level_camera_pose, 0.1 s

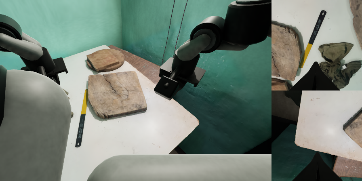R 123 302 283, 0 100 0, -79 0 61, 0. L -238 300 282, 0 100 0, -86 0 -50, 0. Base. Camera 545, 0 72 69, 100 0 0
R531576321500600500421500561000 L441575320500600500414500450000 B500500500

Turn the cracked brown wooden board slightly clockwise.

B510500498
